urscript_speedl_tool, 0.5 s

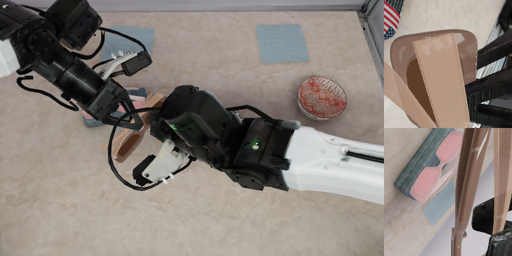R -55 509 273, -56 59 58, -64 -76 16, 21. L -100 500 264, 68 68 -28, 46 -69 -57, 21. Camera 701, 1 89 45, 100 -1 0

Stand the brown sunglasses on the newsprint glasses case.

speedl(in_tool([0.000, 0.000, 0.000, 0.00, 0.00, 0.00]), a=5) # right
rq_move(202) # right
speedl(in_tool([0.000, 0.000, 0.000, 0.00, 0.00, 0.00]), a=5) # left
rq_move(209) # left
